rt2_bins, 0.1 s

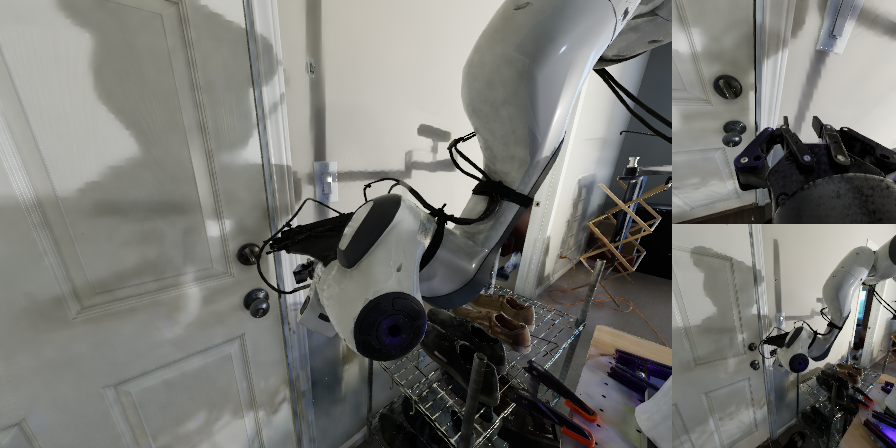R 558 319 255, 92 -31 -24, -28 -95 15, 47. Camera 142 553 476, 79 -55 -26, -57 -82 -4

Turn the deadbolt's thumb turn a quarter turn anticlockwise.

0 135 145 128 119 123 138 124
